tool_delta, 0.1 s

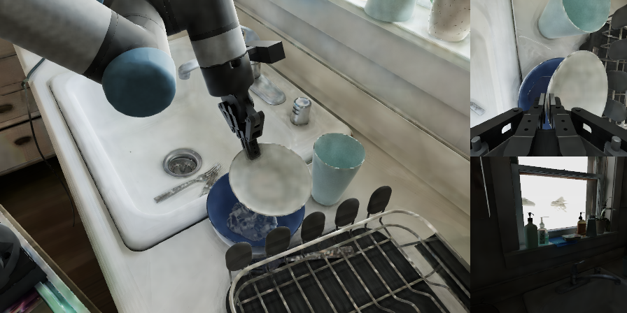R 27 418 411, 29 90 -32, 42 -42 -81, 4. Camera 557, 0 73 68, 100 0 0

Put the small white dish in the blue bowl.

R478488515509498507496
